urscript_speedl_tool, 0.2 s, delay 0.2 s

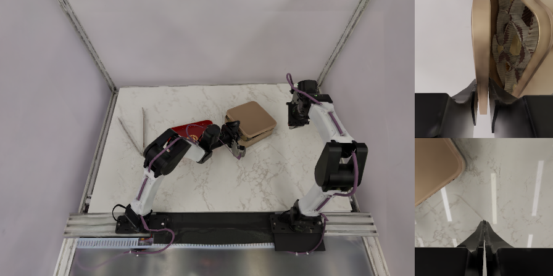R 333 825 543, 1 91 42, 100 0 -4, 0. L 113 882 588, 84 19 50, -13 98 -14, 13. Camera 974, -3 86 51, 100 3 0

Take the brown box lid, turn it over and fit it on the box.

speedl(in_tool([0.000, 0.000, 0.000, 0.00, 0.00, 0.00]), a=5) # right
rq_move(255) # right
speedl(in_tool([0.007, 0.011, -0.014, 0.02, 0.04, 0.09]), a=5) # left
rq_move(255) # left
